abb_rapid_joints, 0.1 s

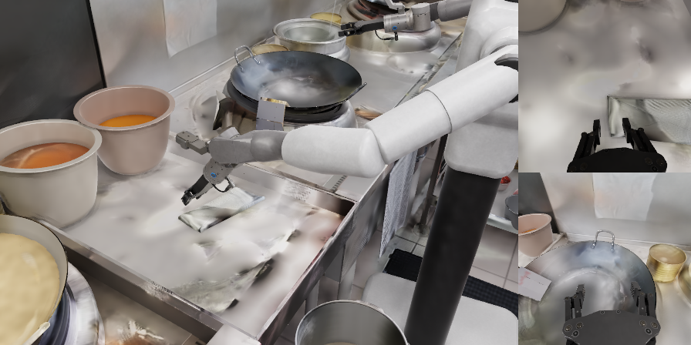R joints 101 102 -127 -98 82 -10 11, 489 -480 346, 95 18 -24, 18 -98 -2, 70. L joints -60 34 74 -50 -68 37 -1, 649 286 103, 58 -12 -81, -29 -96 -6, 34. Camera 69 1132 875, 34 -75 -56, -91 -42 0
T_ROB_R: MoveAbsJ [101.3,102.4,-126.7,-97.8,82.1,-9.8,10.9], vmax, fine, tool0;
T_ROB_R: g_MoveTo 70.0;
T_ROB_L: MoveAbsJ [-59.5,33.6,74.2,-49.9,-67.6,36.5,-1.4], vmax, fine, tool0;
T_ROB_L: g_MoveTo 33.8;

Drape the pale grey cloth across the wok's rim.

T_ROB_R: g_MoveTo 70.6;
T_ROB_L: MoveAbsJ [-59.4,33.0,74.5,-48.8,-67.1,35.8,-2.0], vmax, fine, tool0;
